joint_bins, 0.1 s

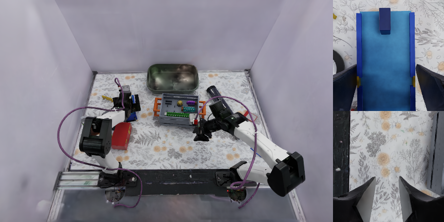R joints 29 67 51 -43 -44 -47, 179 -93 153, -1 78 -63, 100 0 -1, 40. L joints -8 96 50 4 -14 -12, 418 283 56, 75 14 -65, 18 -98 0, 94. Camera -196 38 975, 54 1 -84, 0 -100 -1

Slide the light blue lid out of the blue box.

128 128 128 128 128 128 109 128 128 128 128 128 128 255
